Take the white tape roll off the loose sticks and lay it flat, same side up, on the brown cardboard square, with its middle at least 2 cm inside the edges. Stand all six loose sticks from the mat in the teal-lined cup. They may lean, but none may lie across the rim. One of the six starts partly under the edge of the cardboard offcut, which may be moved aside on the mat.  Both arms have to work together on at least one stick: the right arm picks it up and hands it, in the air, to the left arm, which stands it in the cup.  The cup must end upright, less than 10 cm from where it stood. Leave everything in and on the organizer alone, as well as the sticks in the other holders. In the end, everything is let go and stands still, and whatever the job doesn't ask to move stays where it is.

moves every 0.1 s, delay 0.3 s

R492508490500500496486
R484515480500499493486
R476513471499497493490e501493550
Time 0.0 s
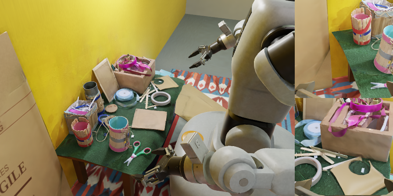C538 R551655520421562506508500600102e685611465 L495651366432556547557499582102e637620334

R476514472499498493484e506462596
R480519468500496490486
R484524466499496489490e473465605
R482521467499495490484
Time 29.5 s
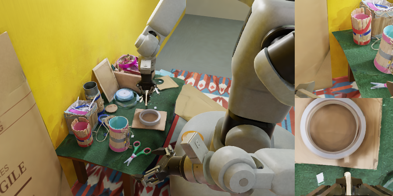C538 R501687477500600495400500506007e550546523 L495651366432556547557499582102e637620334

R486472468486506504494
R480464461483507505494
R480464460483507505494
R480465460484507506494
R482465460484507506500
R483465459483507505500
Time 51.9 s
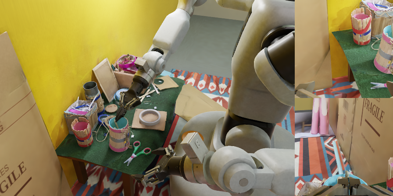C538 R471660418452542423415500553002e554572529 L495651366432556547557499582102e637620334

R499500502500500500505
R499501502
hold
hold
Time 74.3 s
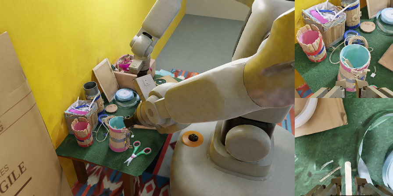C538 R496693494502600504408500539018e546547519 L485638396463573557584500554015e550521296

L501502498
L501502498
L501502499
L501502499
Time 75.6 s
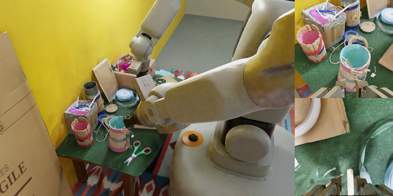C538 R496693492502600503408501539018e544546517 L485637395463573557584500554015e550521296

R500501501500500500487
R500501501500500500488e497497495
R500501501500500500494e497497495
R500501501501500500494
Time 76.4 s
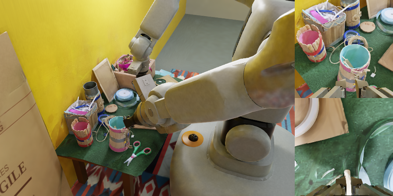C538 R496693492502600504408501539007e543544514 L485637395463573557584500554015e550521296

R497491496
R501499498
R501499498
hold
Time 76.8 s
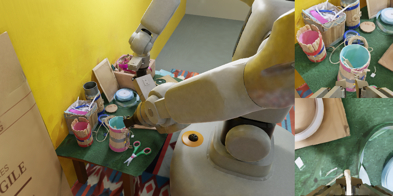C538 R496687490502600504408501539007e544540514 L485637395463573557584500554015e550521296

hold
hold
R493486480494501503494
R487472462487501507494
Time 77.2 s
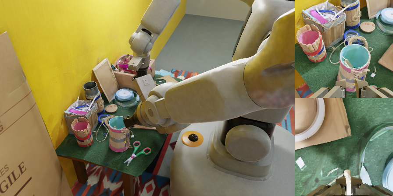C538 R496687490502600504408501539007e544539514 L485637395463573557584500554015e550521296

R483464453484501509494
R485465454484502508494
R484465452484501508494
R484465453485501508494
R484465453485501508494
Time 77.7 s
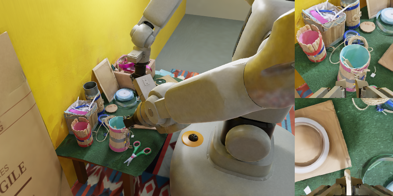C538 R491675473492598483409500541007e550536519 L485637395463573557584500554015e550521296

R485465453484501507494
R485466453484502507494
R485466453484502508494
R488467453484501508494
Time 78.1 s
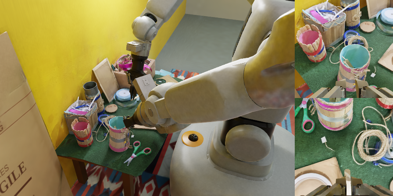C538 R484661454482591462410499543007e554535524 L485637395463573557584500554015e550521296

R487467453484501507494e505522513
R487467453485501507494e503527512
R487467452484501507494
R488472456483501508494
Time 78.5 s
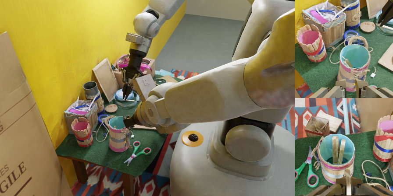C538 R477647435471578444411499546007e557539528 L485637395463573557584500554015e550521296

R488477463483501508494
R492489472483500507494
R491496480483500508494e501544507
R497516497486501507494e507549509
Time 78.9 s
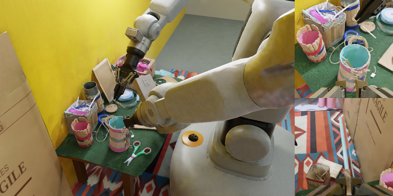C538 R472634418461558429412499547007e557550531 L485637395463573557584500554015e550521296

R503529507488501505500
R506538512491501502500
R506540512494501501500
R500500500500500500500
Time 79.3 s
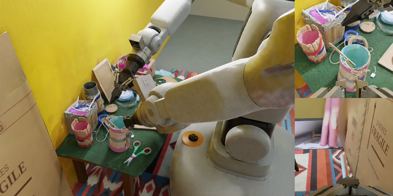C538 R470634413457539419411498546000e557562532 L485637395463573557584500554015e550521296

R500500500500500500500
R498493498498499503500
R502511503
R500504501
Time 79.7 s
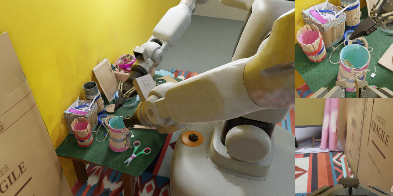C538 R471642415456533417412500547000e559570533 L485637395463573557584500554015e550521296

R500502501
hold
hold
hold
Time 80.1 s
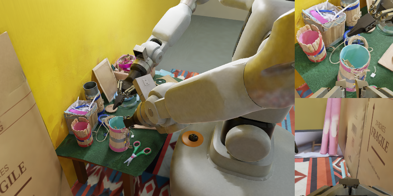C538 R471642416456532416412499547000e559570533 L485637395463573557584500554015e550521296

R502509501506497498514
R504517503512493496506
R502516504514491496506
R500515505515492496500
R501516505515492496500
R502515504514491496500e486488487
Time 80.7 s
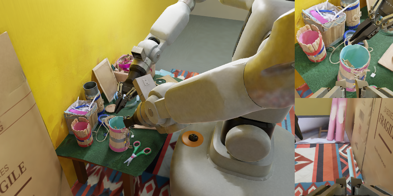C538 R473647416463543417409499541006e557567532 L485637395463573557584500554015e550521296

R500515505513492496505e487492487
R498511503511494497505
R498507501509495498500
R499504501505497500500
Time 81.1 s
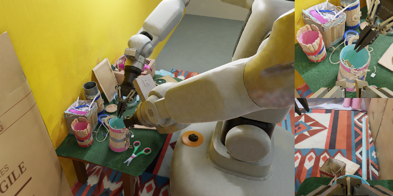C538 R475655418477561425404499529006e551561527 L485637395463573557584500554015e550521296

R499504502504498500500
R500506503505498499500
R500505501505497499500
R500505501505497499500
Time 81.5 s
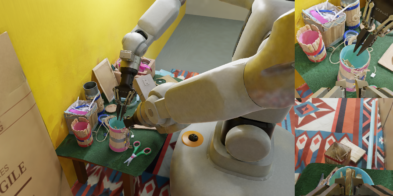C538 R475658419483569430403499523010e547559522 L485637395463573557584500554015e550521296

R500505502505497498500
R499505502505497498500
R497502502503499500500
R498500501e501504501
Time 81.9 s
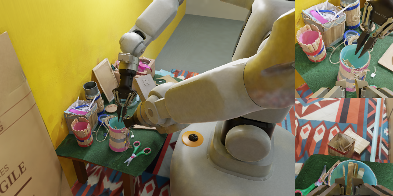C538 R476661419488574434402500519010e545557520 L485637395463573557584500554015e550521296

Re502504503
hold
hold
hold
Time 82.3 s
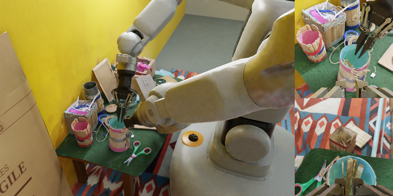C538 R476662420489577437402500518010e544557518 L485637395463573557584500554015e550521296

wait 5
R503501492
R505502484
R505505482
R502508487
R500507493
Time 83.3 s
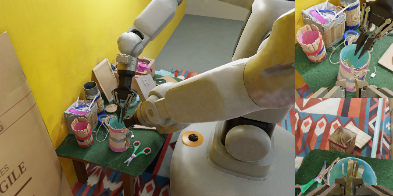C538 R476662418489577437402500518010e543558518 L485637395463573557584500554015e550521296

R498505496e499511499
R498503498500500500490e500510501
R499501499500500500490
hold
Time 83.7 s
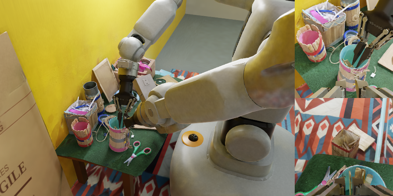C538 R477664414489577437401500517010e542560516 L485637395463573557584500554015e550521296

hold
hold
hold
R498493501
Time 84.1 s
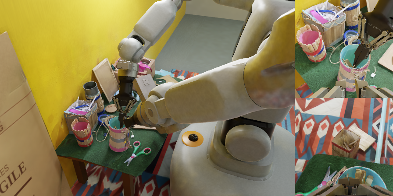C538 R477665414489577437401501517001e542561516 L485637395463573557584500554015e550521296

R498486501
R499481500
R500480500
R500488499e504501505
R500495499e503505504
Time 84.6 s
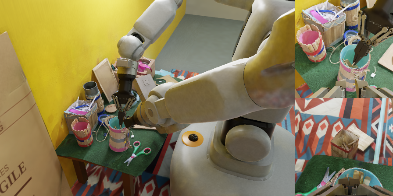C538 R477661414489577437402500517001e543560517 L485637395463573557584500554015e550521296

R502499498
R502500499
hold
hold
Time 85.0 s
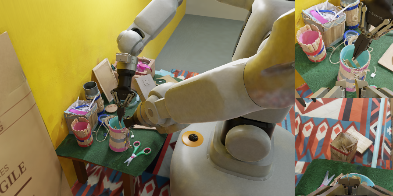C538 R476658414489577437402500517001e544559518 L485637395463573557584500554015e550521296

R501505499
R501509500
R500511500
R499508500
R499506500
R499506500
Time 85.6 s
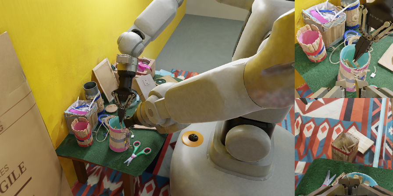C538 R477660414489577437401500517001e543561518 L485637395463573557584500554015e550521296

R500508500e501510501
R500508500e501511501
R500506500
R499504501
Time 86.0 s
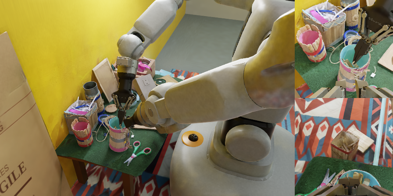C538 R477663414489577437401500517001e543562518 L485637395463573557584500554015e550521296

R498502501500500500514
R498500501500500500514
R499500500500500500511
hold
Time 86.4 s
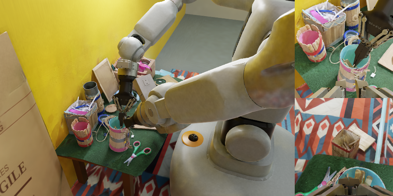C538 R477664414489577437401500517003e543565518 L485637395463573557584500554015e550521296

hold
hold
hold
hold
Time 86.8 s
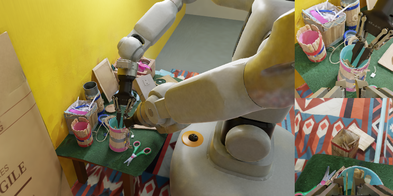C538 R477664414489577437401500517013e545563520 L485637395463573557584500554015e550521296

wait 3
R503485515
R506469530
R507474539503499500500
R510489537505497500500
R512498530505496500500e514496514
R512502531506496500500e514499514
R514505530506495500500
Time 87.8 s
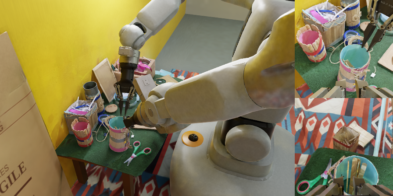C538 R480656426492579439401501514013e550558525 L485637395463573557584500554015e550521296

R513506528506496501500
R513508530508496501500
R515511531509494501500
R514510528508495501500
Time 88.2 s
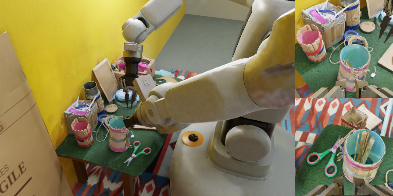C538 R485658437495583445400499508013e554556529 L485637395463573557584500554015e550521296

R514510529508495501500e511499509
R516511531509494501500e512500509
R514510526508496501500
R515511526508495501500
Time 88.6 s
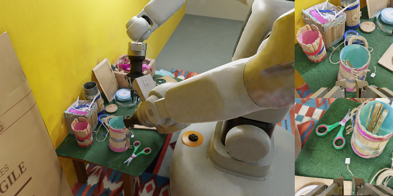C538 R490662449497589455400497501013e557553531 L485637395463573557584500554015e550521296

R515511530509494501500
R515510529508496501500
R515510528508495501505e511500508
R516512531509494501505e511501508
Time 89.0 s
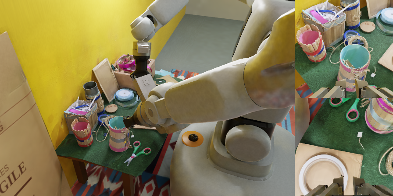C538 R496668462498595468401495491013e561552534 L485637395463573557584500554015e550521296

R515511526508496501500
R516511527508496501500
R515511530509494501500
R515511528508495501500
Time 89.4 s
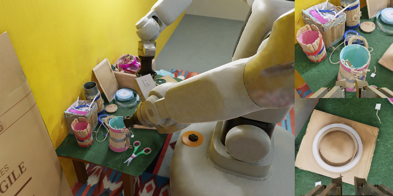C538 R502673474498598480402495483018e564550536 L485637395463573557584500554015e550521296

R515510527508495501500e510502507
R516511530509495501500e511503507
R516511525507496500500
R517512526508495500500
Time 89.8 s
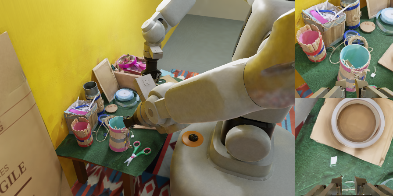C538 R506677486497600492403495474018e567549538 L485637395463573557584500554015e550521296

R515511529508495501500
R515510526507496501500
R510506516504498501500
R508505512504498500505
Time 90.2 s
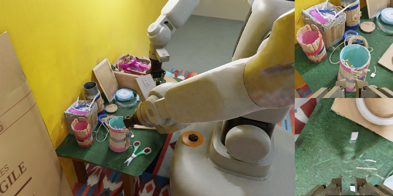C538 R512682497496600504406497467018e570549540 L485637395463573557584500554015e550521296

R506505514504497501505
R507505513504497500500e506505504
R507504510503498500500e506505504
R505504506502499500500
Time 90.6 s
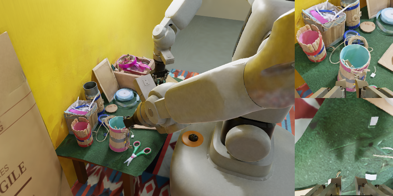C538 R515684503495599509407498464020e571549540 L485637395463573557584500554015e550521296

R505503506
R505502506502499500500
R504502506
R503502505501499501500
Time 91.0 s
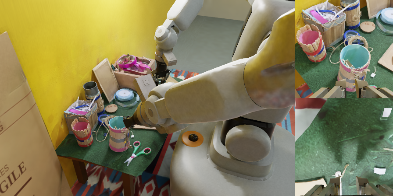C538 R517685507494599514408500461022e572550541 L485637395463573557584500554015e550521296

R502502506502499501500
R503501504
R502500501
hold
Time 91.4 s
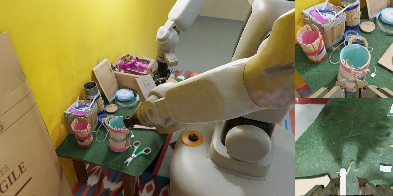C538 R518686509493599515408500460022e573550541 L485637395463573557584500554015e550521296

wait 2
R500505502
R499509504
R500511505
R500510504
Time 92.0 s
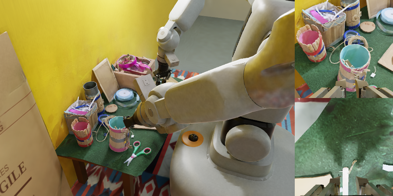C538 R518687510493598516409500459022e573550541 L485637395463573557584500554015e550521296

R500508503
R500507502500500500496
R500507501
R501506501
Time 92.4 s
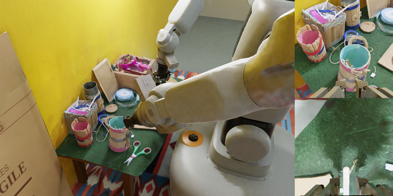C538 R518690511493598516409500460022e572552541 L485637395463573557584500554015e550521296

R500504501
R500504500
R500504500
R500503500
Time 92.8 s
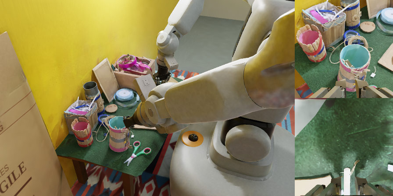C538 R518692512493598516409500460019e572553541 L485637395463573557584500554015e550521296

R500502500
hold
hold
hold
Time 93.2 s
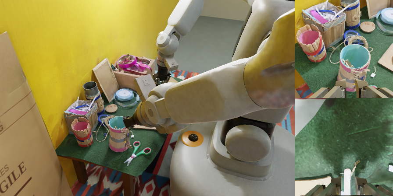C538 R518693512493598516409500460019e571553541 L485637395463573557584500554015e550521296

hold
R500501500500500500493
R500502500500500500493
R500502500500500500494
R500502500
R500502500500500500494
R500502500500500500495
hold
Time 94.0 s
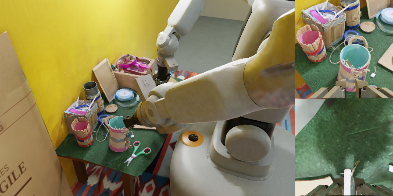C538 R518693512493598517409500460012e571553541 L485637395463573557584500554015e550521296

hold
hold
hold
R500496489
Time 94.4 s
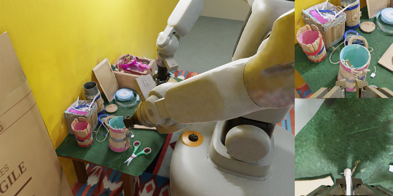C538 R518693512493598517408500460007e571553541 L485637395463573557584500554015e550521296

R499492480499501499500
R500490476
R497493487
R496486484497504500500
R494477479495509499500
R492482484496506500500
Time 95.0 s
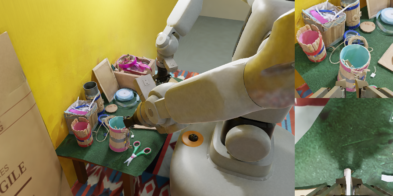C538 R518691506494599516408501460007e569553540 L485637395463573557584500554015e550521296

R494492495
hold
hold
hold
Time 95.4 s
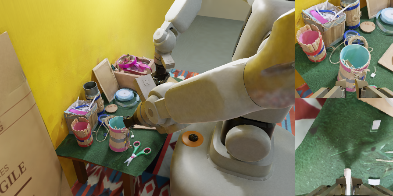C538 R516686500496599512405500467007e569552539 L485637395463573557584500554015e550521296

R493496487497502500500
R486493474495503500500
R482493468495503500500
R483492468494503500500
R483490468494504500500
R484490470494504500500
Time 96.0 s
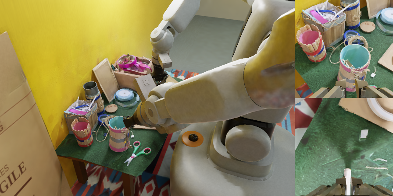C538 R513684494497600508404499471007e567552538 L485637395463573557584500554015e550521296

R482483465491506501500e497510499
R480477461488509501500e501511502
R477472458486510501500
R477472460486509500500
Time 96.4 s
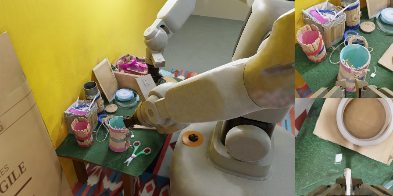C538 R507680481497600499403497477007e563554536 L485637395463573557584500554015e550521296

R477472461486509500500
R478472460486510501500
R478471460486510501500
R479471459486509501500
